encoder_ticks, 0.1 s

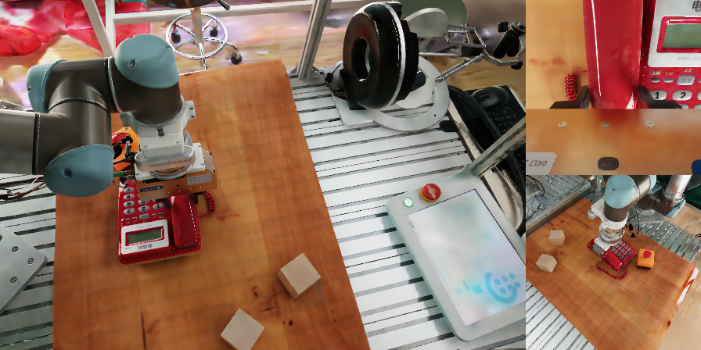R joints -2 -92 116 -113 -99 90, 442 46 69, -1 -17 -99, -100 1 0, 48. Camera 479 -278 817, 17 42 -89, 97 -23 8
2029,1000,3362,763,921,3068,48

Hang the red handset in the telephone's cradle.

2029,1000,3362,763,921,3068,11
